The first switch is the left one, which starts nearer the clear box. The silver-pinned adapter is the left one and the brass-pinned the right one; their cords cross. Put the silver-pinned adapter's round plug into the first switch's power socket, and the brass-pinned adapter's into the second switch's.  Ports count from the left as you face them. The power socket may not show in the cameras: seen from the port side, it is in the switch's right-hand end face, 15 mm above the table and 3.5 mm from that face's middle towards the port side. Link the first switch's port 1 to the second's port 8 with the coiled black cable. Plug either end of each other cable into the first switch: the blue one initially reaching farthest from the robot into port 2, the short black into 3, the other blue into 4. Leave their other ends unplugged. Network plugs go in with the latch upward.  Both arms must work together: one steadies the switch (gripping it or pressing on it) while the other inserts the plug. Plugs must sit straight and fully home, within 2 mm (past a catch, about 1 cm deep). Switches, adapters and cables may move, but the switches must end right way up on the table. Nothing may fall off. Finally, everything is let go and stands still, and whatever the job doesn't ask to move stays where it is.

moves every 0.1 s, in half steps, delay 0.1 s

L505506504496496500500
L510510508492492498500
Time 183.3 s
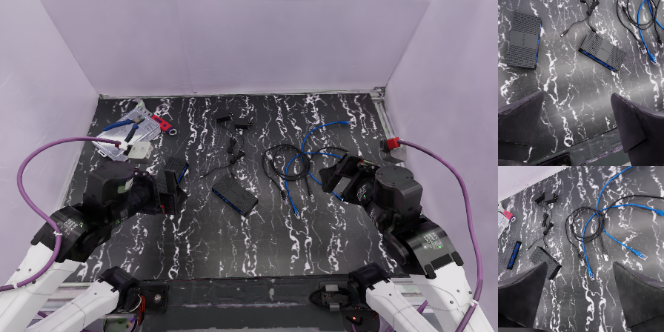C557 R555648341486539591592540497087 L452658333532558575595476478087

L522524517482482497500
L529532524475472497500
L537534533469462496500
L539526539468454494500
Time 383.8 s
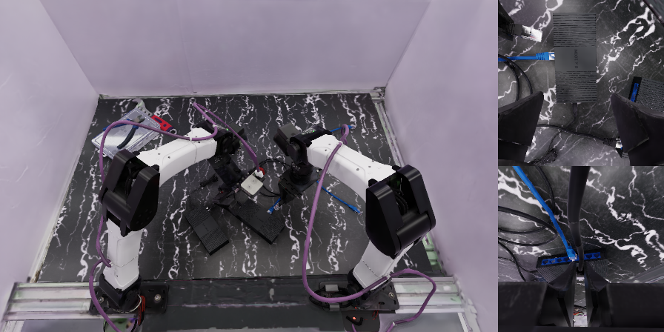C557 R529694345503600502563499423010 L500692340555568452436498423086

hold
R502512503 L500508504503498501500
R504522507497496499491 L500516504503496501500
R506538510 L499532506501494502500
R504544514501494502491 L498546504501494502500
R502540518504494502491 L493552500498492504500
R499526522508496505491 L493546497498494504500
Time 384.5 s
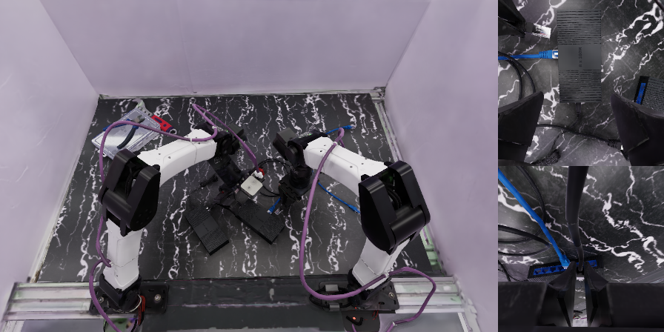C557 R530700344505600498565495424010 L500695341557568454436501423086

R493518523508496505491 L496540498498494504500
R493514519508498505491 L496536498498494504500
R493514516506498506491 L495538496496494505500
R494514513505498504491 L494538494496496505500
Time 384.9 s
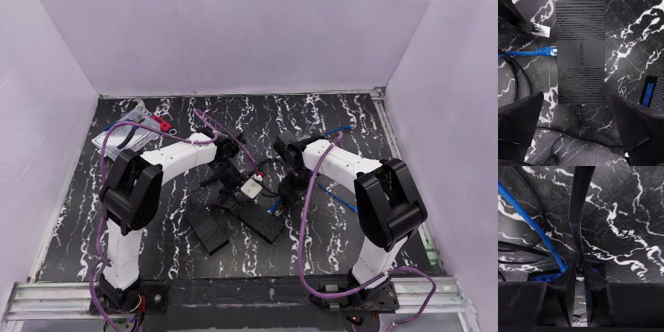C557 R530703345505600499566496425010 L500698342558568455437502422086

R493512511505498504491 L493538493496496505500
R490508511505498504491 L493536493496496505500
R491506508505500504491 L493534493496496505500
R491502508505500504491 L493528493496496505500
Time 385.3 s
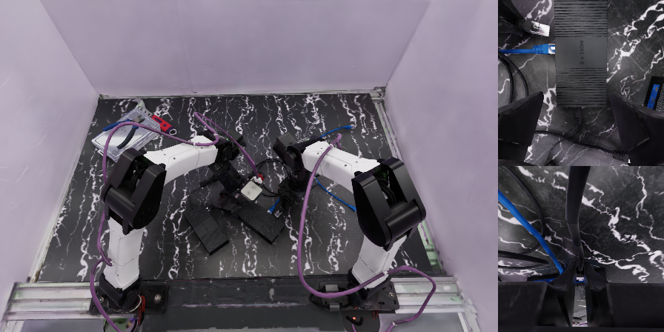C557 R530705345505600499566496425010 L500701342558568455437502422086

R492500510 L493524493496496505500
R493500511 L492520491496496505500
R493498511 L492518491496496505500
R492498510 L491518489494496506500
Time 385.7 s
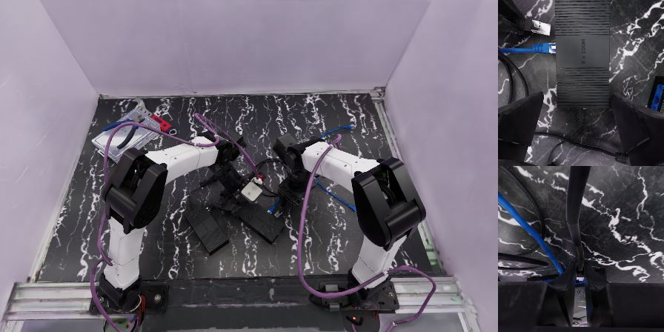C557 R530705345505600499566496425010 L500703342558568455437502422086

R494498509 L491516489494496506500
R494498506 L492514491494496506500
R498498504 L495508496
L497504499
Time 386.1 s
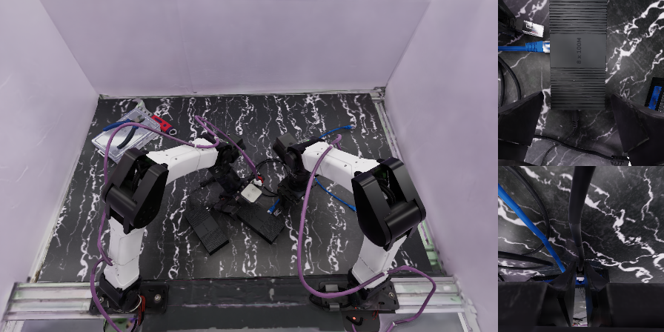C557 R529705346504600501566498425010 L500704341557568455438499421086

hold
hold
hold
L498502501500500500460
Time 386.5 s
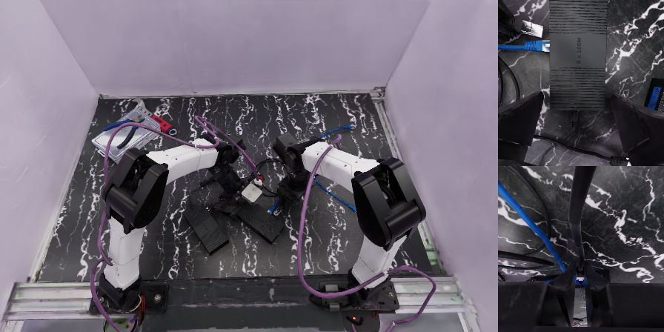C557 R529705346503600501566498425010 L499704341557568455439498421086

L498502501502500499460
L498502501502500499465
L498502501502502499476
L498502501503502501476
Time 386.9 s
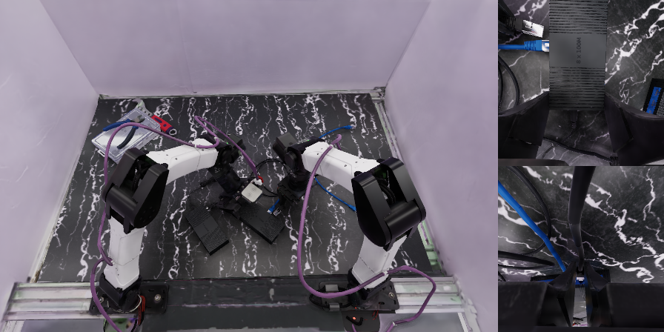C557 R529705346503600501566499425010 L499704341558568455439498421065

L498502501503502501476
R497502499498502501491
R496506498496504505491
R493508497498504504491
R493510497 L497502499
R493510497 L494508499502502503490
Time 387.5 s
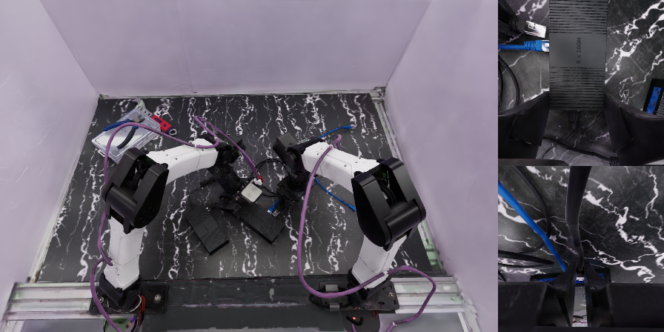C557 R529705345502600500566499425010 L499704341558568455439498421065

R493508497 L490514499501502506490
R495506496 L485524498502502511490
R495506496 L480532498501502513490
R493504497 L477536498502502515490
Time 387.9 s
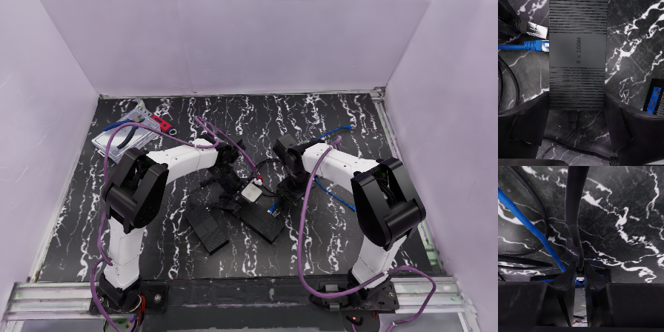C557 R529706345501600500565499424010 L499704341558568455439498421065

R492502495 L473542498502502518490
R492502495 L472548496501502521490
R492502495 L469552496501502521490
R491502494 L466556495500502523490
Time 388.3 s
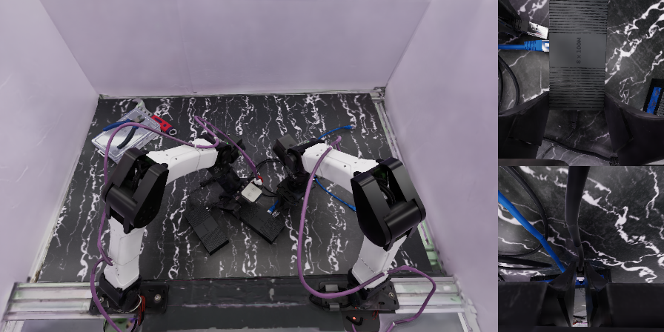C557 R528706345501600500565499424010 L499704341558568455439498421065

R491502494 L464560495501502525490
R490502492 L462564496501502528490
R492500495 L462564496501502528490
R493500497 L462564496501502528490
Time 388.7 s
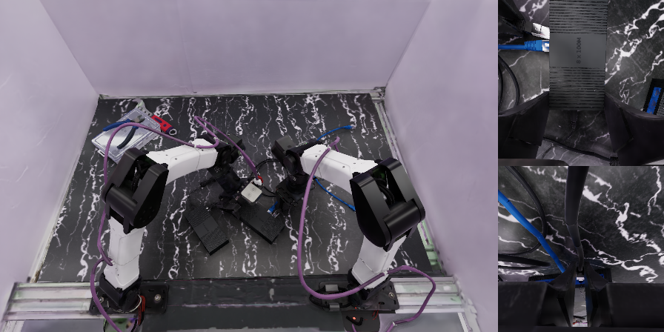C557 R528707344502600499565498424010 L499704341558568455439499421065

R496500498 L462564496501502528490
R497500499 L462564496501502528490
L462564496501502528490
R497498499 L462564496501502528490
L462564496501502528490
L462564496501502528490
L462564496501502528490
L462564496501502528490
L462564496501502528490
L462564496501502528490
L462564496501502528490
L462564496501502528490
R500500500 L462564496501502528490
L462564496501502528490
R502498499 L462564496501502528490
R503498498 L462564496501502528490
R505498497 L462564496501502528490
R507496496 L462564496501502528490
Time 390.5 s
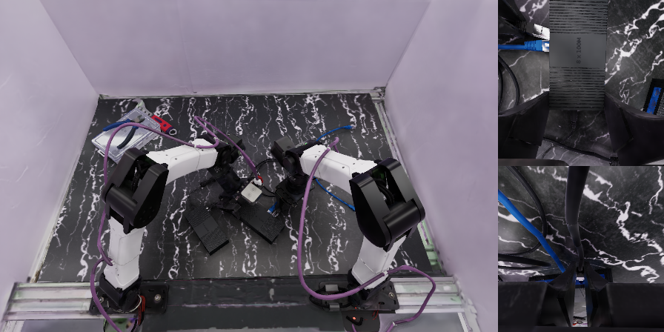C557 R527707344502600500564499423010 L499704341558568455439499421065

R507496496 L462564496501502528490
R507494496 L462564496501502528490
R507494496 L462564496501502528490
R508494495 L462564496501502528490
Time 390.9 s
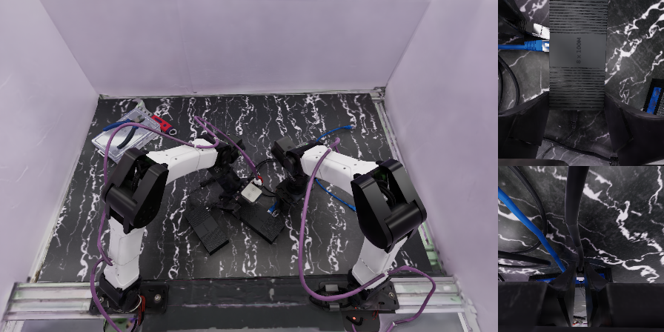C557 R527706344501600501564500423010 L499704341558568455439499421065

R508496495 L462564496501502528490
R510496496 L462564496501502528490
R510498496 L462564496501502528490
R510498496 L462564496501502528490
R510498496 L462564496501502528490
R510498496 L462564496501502528490
R510498496 L462564496501502528490
R508498497 L462564496501502528490
R508498497 L462564496501502528490
R505498497 L462564496501502528490
R505498497 L462564496501502528490
R505498497 L462564496501502528490
R505498497 L462564496501502528490
R504498495 L462564496501502528490
R504498495 L462564496501502528490
R504498495 L462564496501502528490
R498502501500502500491 L462564496501502528490
R494506506 L461564498503502527490
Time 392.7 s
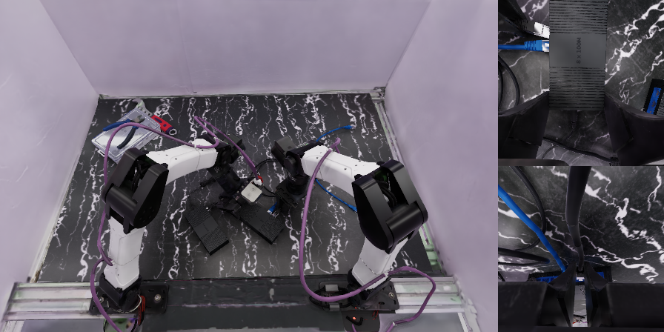C557 R527706344501600500564500424010 L500704341558568455439499421065

R493506504 L461564498503502527490
R493506504 L461564498503502527490
R492506503 L462562500503502527490
R492506503 L462562500503502527490
R492508503499500503491 L462562500503502527490
R492510505499498506491 L463562502503502527490
R489512505494494509491 L463562502503502527490
R484516505490488514491 L464562503503502527490
R482518504486482518491 L464562503504500526490
R480522506482480521491 L464562503504500526490
R478520502479478520491 L465562505504500526490
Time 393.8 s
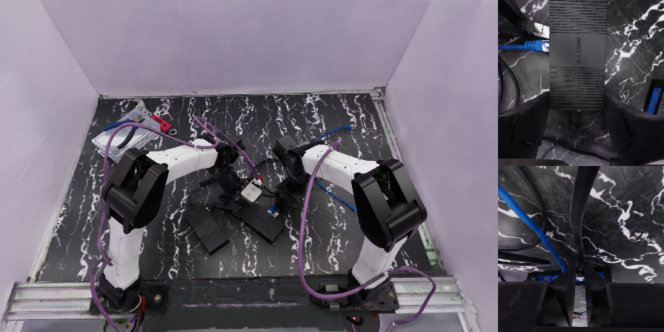C557 R527706344497600498567500426010 L500704341558567454439499421065

R476520499478476518491 L463562504503500527490
R475518494478478518491 L463562504504500526490
R476516492477480519491 L464562506504500526490
R480514491482486516491 L464562506504500526490
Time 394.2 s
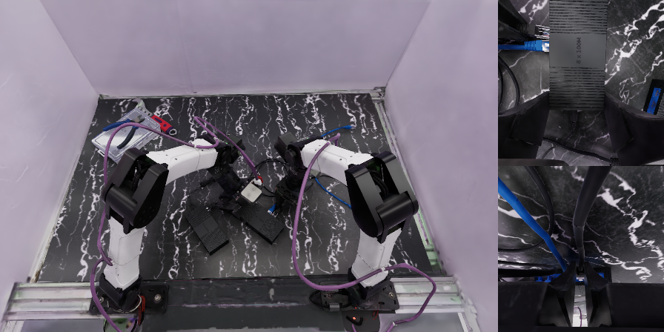C557 R526708344492599490574499433010 L500704341558567454439499421065

R482512490484490512491 L464562506504500526490
R483510492489494509491 L464562506504500526490
R485510491488496507491 L464562506504500526490
R485510491488496507491 L464562506504500526490
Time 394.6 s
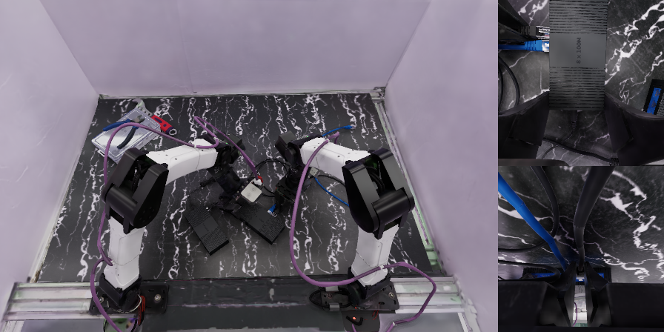C557 R526708344489599487576500435010 L500704341558567454439499421065

R485510491488496507491 L464562506503500527490
R486508492490498506491 L464562506503500527490
R489506493493500504491 L464562506504500526490
R491506496 L464562506504500526490
